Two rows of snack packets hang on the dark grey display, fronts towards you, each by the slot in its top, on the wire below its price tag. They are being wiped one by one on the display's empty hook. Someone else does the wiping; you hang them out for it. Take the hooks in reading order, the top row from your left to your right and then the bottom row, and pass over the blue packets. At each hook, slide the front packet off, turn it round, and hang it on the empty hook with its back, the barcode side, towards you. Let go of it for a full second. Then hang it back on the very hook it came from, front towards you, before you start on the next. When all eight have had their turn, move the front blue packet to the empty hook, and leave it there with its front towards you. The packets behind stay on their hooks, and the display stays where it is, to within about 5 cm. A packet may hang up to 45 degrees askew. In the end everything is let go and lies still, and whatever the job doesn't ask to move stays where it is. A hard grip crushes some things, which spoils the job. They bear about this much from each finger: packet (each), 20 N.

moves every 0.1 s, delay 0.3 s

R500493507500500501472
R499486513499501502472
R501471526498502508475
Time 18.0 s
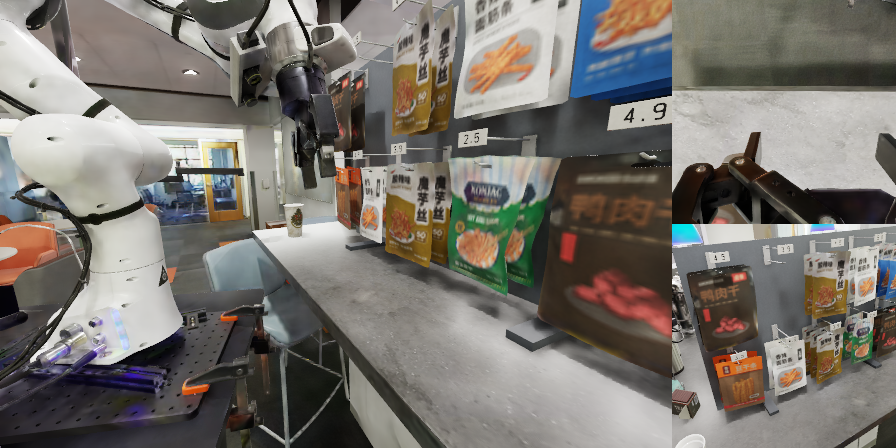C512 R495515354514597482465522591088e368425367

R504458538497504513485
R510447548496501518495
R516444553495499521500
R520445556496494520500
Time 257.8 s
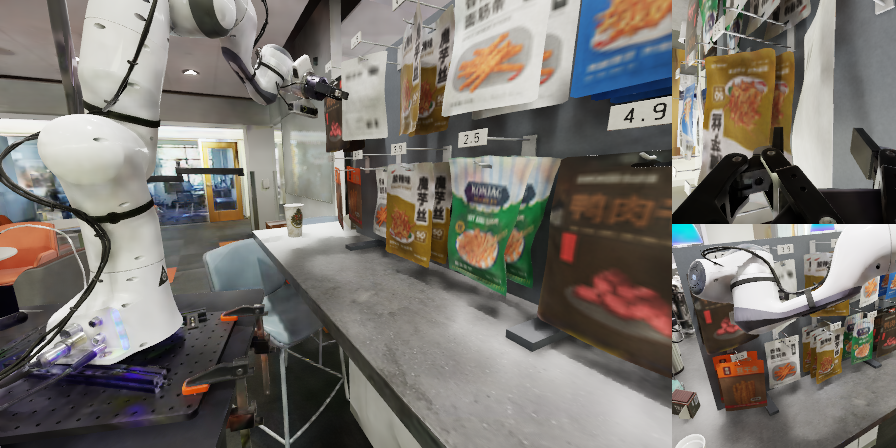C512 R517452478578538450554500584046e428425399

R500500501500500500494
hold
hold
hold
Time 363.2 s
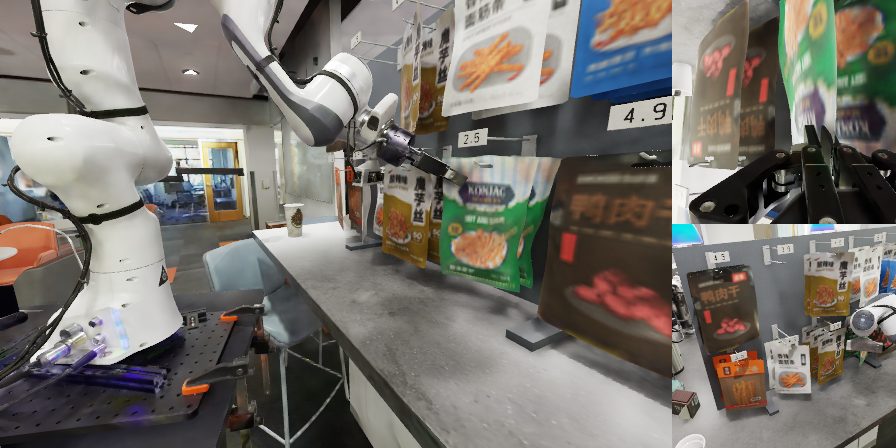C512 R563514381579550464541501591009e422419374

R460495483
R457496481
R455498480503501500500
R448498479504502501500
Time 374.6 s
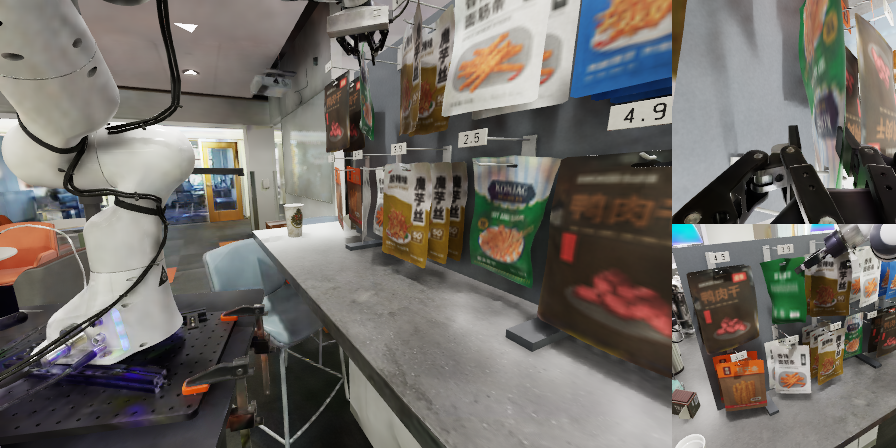C512 R527433462525551583404500529034e441444322

hold
hold
hold
hold
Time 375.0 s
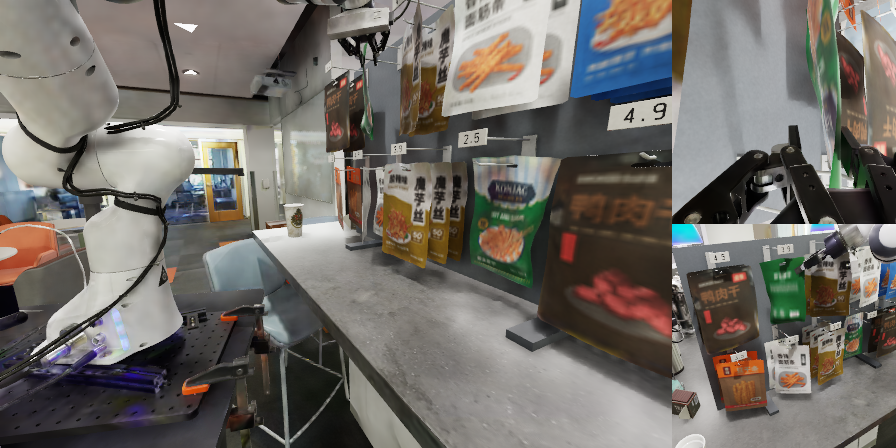C512 R528433462526550583405499530034e441444322

R500500500500500500530
R500500500500500500530
R500500500500500500527
R500499500500500500518
R500499500500500500508
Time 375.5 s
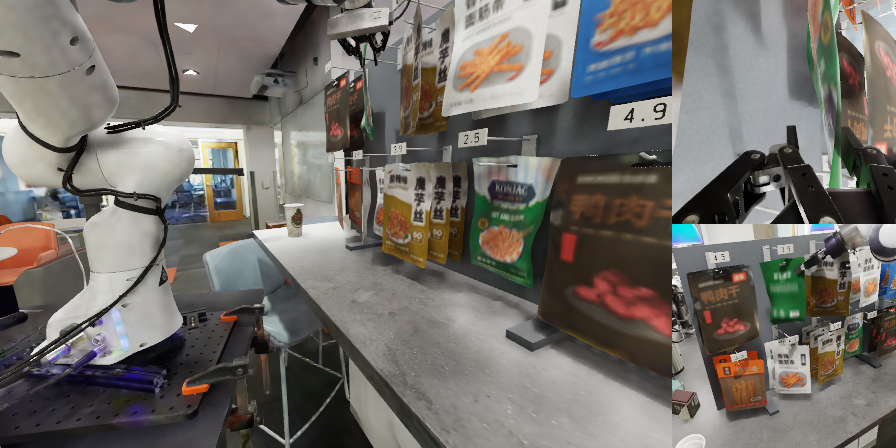C512 R528433462526550583405499531042e441444322

hold
hold
hold
hold
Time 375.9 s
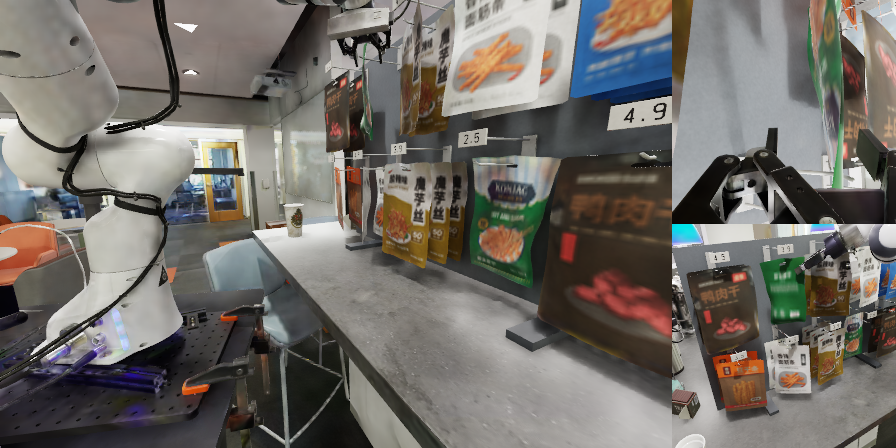C512 R528433462526550583405499531063e441444322

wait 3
R497499502500498500500
R494499504500495500500
R491499506500494500500
R488499507500492500500
R488499507500491500500
R487499506500490500500
R486498506500489501500
R487498505501489501500
R489497503501490501500
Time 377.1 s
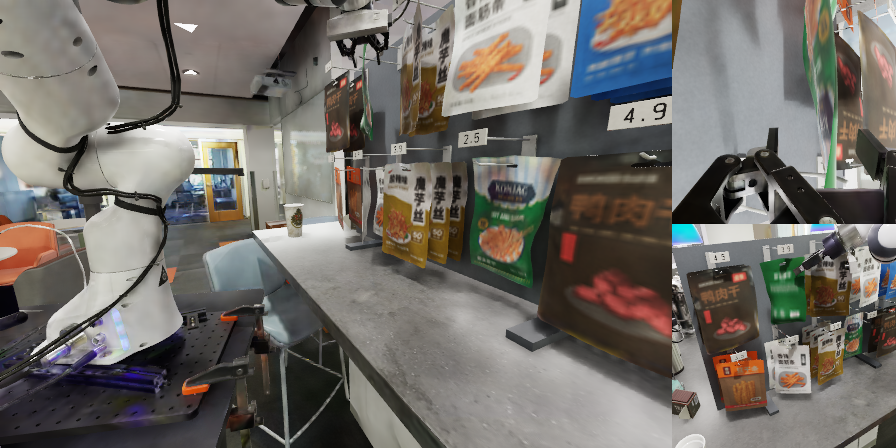C512 R527433463525550583404501528063e442444323

R491497502502491501500
R492498501502493502500
R493498501502493502500
R493499501501494502500
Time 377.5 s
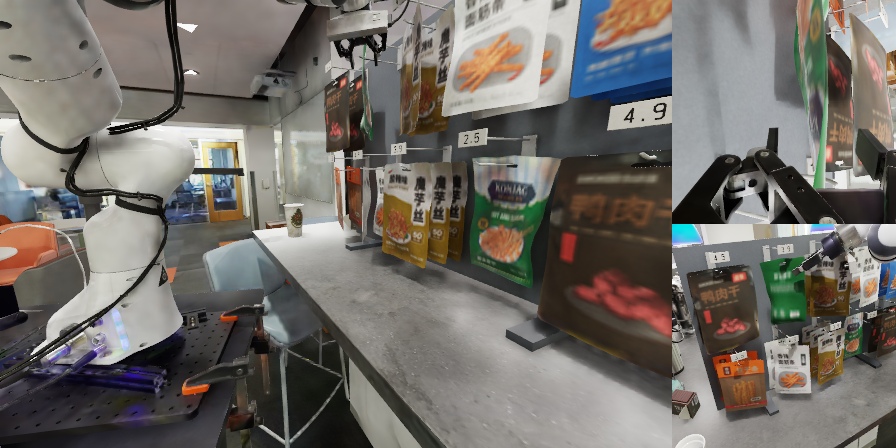C512 R525433464522551583403501525063e443445323

R495498501501495501500
R497498501501496501500
hold
hold
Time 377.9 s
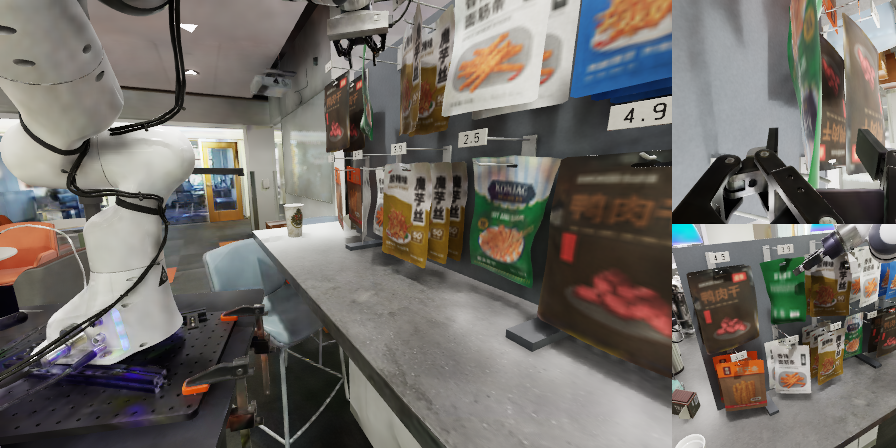C512 R524433464518550585402500520063e444446322

hold
hold
hold
hold
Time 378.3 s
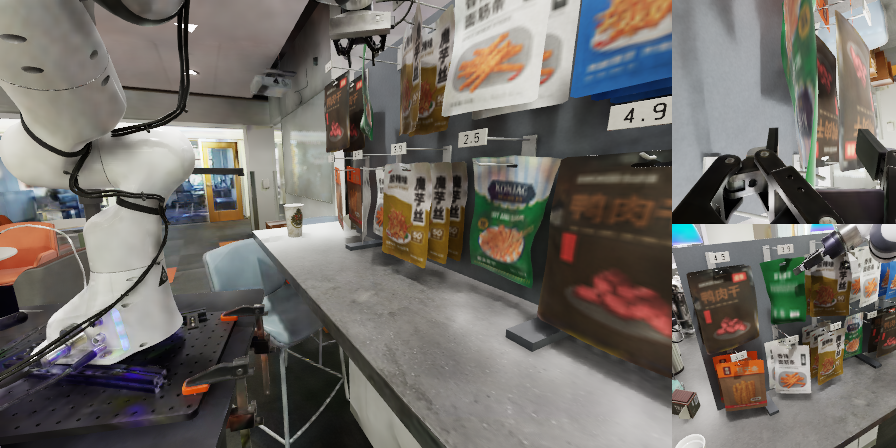C512 R523433465515550586402499518063e446448322

R501501500499501499460
R501501500499501499460
R501501500499501499462
R501501500499501499472
R501501500499501499482
